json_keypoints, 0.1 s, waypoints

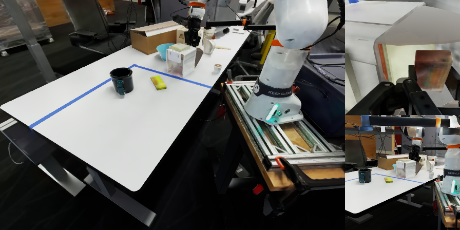R 445 245 99, -46 12 -88, 61 -67 -41, 38. Camera -529 407 466, 75 -5 -66, -5 -100 1
{"arm": {"points": [500.1, 230.6, 204.8, 427.1, 264.8, 111.3, 462.8, 225.5, 87.2]}}

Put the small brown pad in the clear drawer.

{"arm": {"points": [503.6, 232.4, 199.5, 442.7, 253.3, 97.7, 455.2, 239.8, 89.4]}}
